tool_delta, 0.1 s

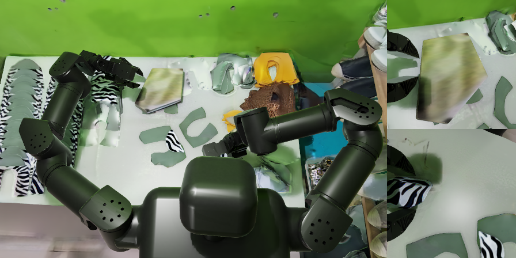R 117 1172 282, -16 99 -7, -34 1 94, 58. L -221 1133 587, 49 86 16, -32 34 -88, 31. Camera 1207, 0 95 32, 100 0 0

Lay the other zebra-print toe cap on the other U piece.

R507505464498500499486 L500500500500500500499
